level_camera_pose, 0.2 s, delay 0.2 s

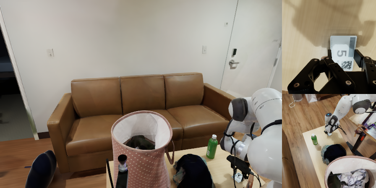R 673 932 788, -1 100 0, -46 0 89, 52. Camera 953, 0 37 93, 100 0 0
R668733447499600500454500589052

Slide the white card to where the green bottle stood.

R668736447500600500454500589012
